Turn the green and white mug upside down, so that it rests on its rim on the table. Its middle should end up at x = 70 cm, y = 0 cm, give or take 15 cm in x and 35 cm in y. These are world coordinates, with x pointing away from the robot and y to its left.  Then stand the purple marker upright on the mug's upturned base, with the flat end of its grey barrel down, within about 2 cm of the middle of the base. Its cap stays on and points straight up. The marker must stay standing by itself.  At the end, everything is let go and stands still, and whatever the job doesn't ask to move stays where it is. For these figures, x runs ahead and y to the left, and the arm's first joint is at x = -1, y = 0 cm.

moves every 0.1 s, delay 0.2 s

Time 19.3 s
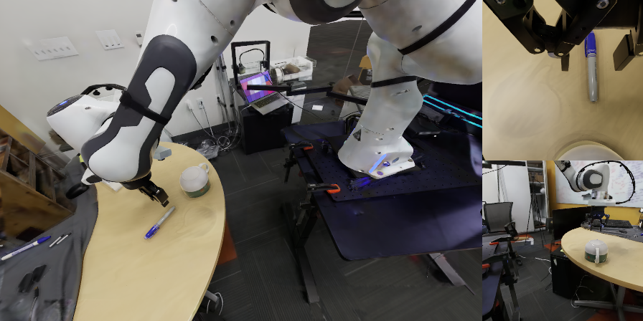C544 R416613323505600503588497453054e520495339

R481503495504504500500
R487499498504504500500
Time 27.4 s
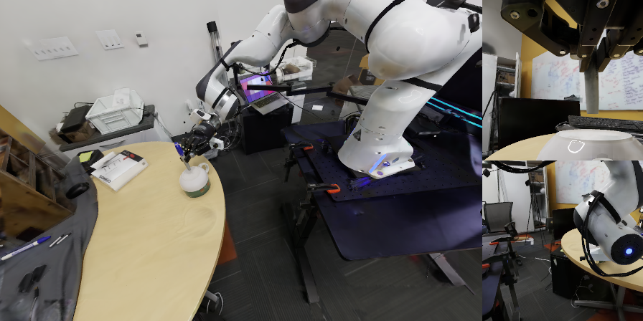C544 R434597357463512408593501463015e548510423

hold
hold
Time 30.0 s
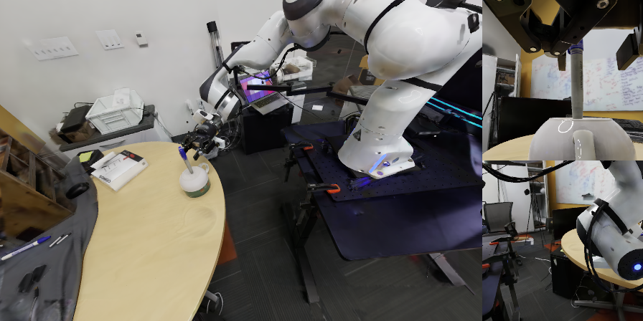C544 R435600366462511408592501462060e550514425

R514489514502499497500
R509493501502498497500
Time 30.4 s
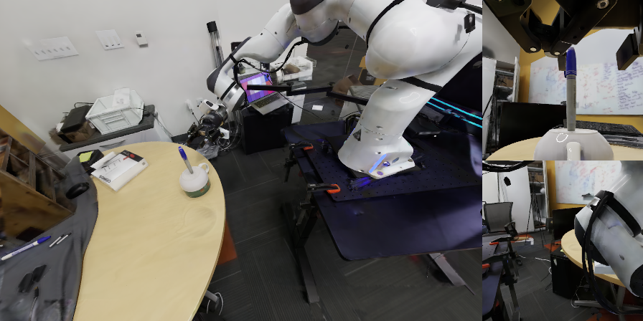C544 R439596377461510408592502461060e555511428

R508496498502499497500
R508497499502499497500
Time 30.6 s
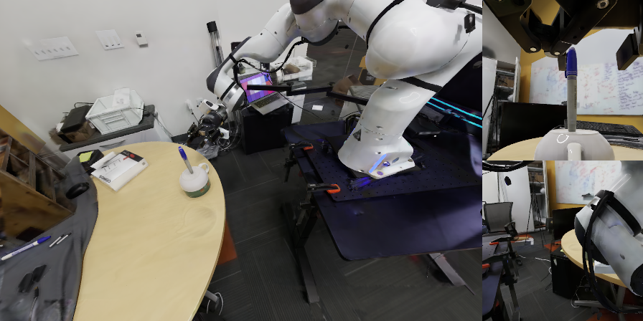C544 R439596377461510408592502461060e555511427

R507497499502499497500
R505499500
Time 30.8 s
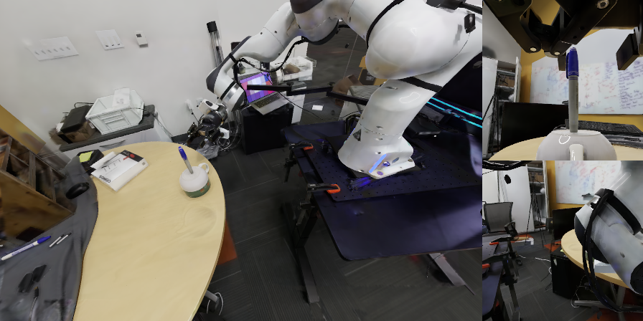C544 R440596377462510408592501462060e555510427

R502500500
hold
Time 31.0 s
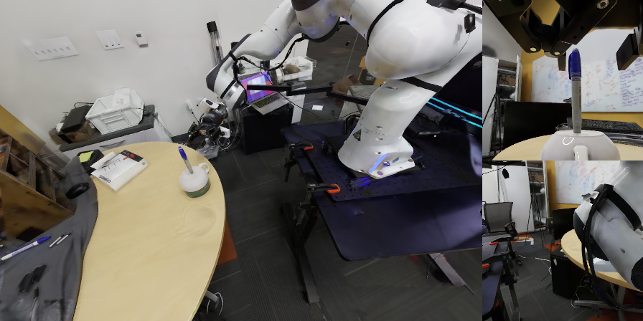C544 R441595376463512408593500463060e555508427

R498501500
R497502500
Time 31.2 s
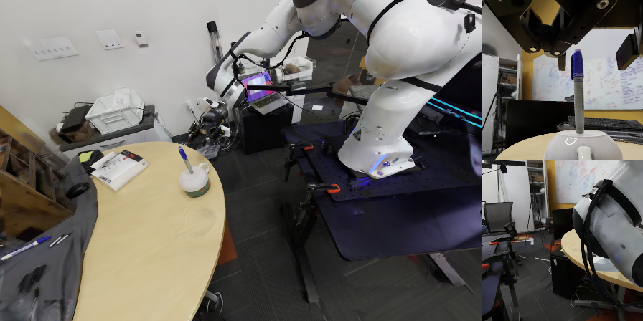C544 R442595377463513408593500463060e555507427

R497501500
R497501500
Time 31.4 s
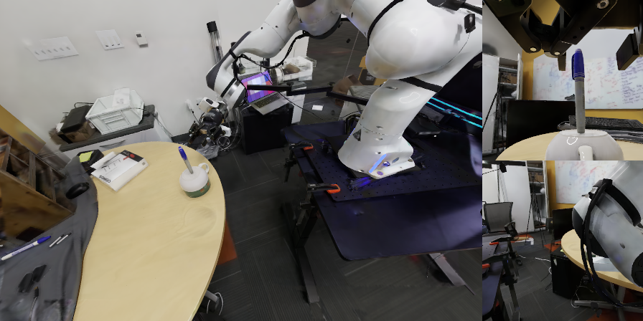C544 R442595376464513408593500463060e555507427

R497500500
R497500500
R497500500
R497500501
R497501501
R497501501
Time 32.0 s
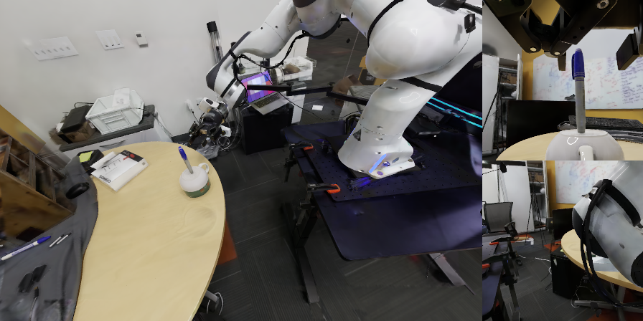C544 R442595376464513408593499463060e555507427

R498501501
R498501501
R498501501
R498501501
R498501501
R498501501
hold
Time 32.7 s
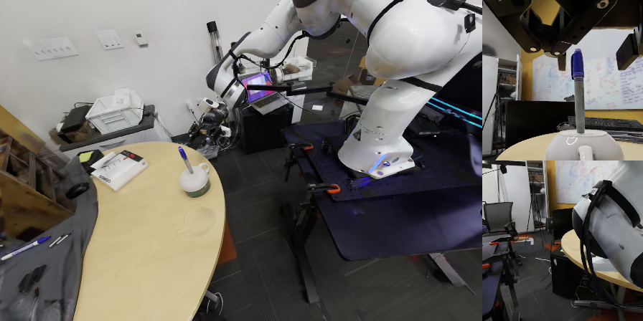C544 R442595376463513408593499463060e555507427

hold
hold
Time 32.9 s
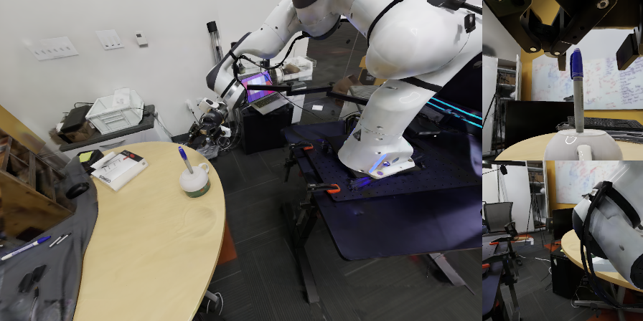C544 R441595377463513408593499463060e555507427

hold
hold
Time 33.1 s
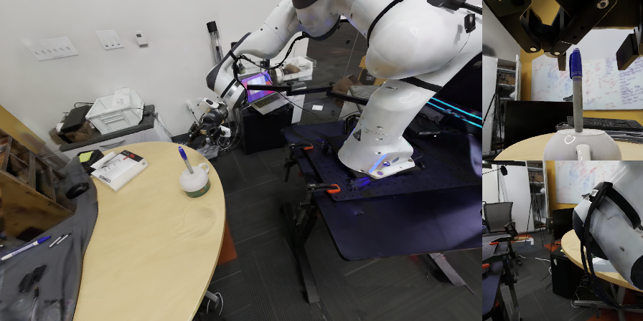C544 R441595377463513408593499462060e555507427

done
